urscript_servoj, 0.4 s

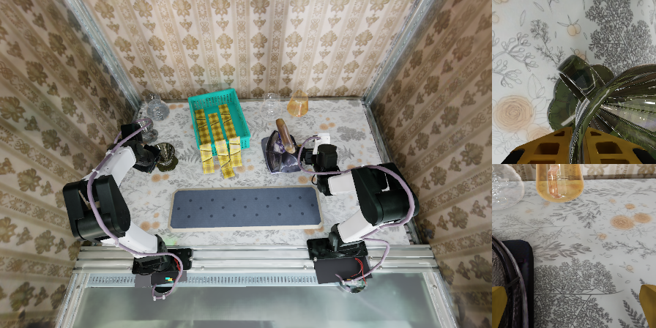R joints 4 90 21 44 10 4, 384 -290 70, 91 -7 -41, -8 -100 1, 93. L joints 5 93 60 -33 2 -51, 366 351 73, 40 2 -92, 79 -51 34, 5. Camera -124 1 852, 50 -1 -87, -7 -100 -3
servoj([0.0773, 1.5748, 0.3748, 0.7712, 0.1753, 0.0731]) # right
rq_move(0) # right
servoj([0.0938, 1.6169, 1.0553, -0.5843, 0.0398, -0.8949]) # left
rq_move(241) # left

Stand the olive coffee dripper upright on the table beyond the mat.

servoj([0.0968, 1.6306, 1.0300, -0.5105, 0.0674, -0.8754]) # left
rq_move(255) # left
